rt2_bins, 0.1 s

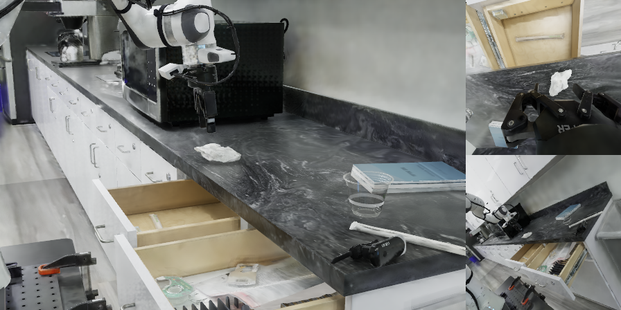R 566 378 93, 8 -6 -100, 11 99 -5, 85. Camera 101 -1004 399, 35 90 -25, 93 -36 0

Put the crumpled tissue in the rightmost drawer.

0 132 129 128 129 129 125 5
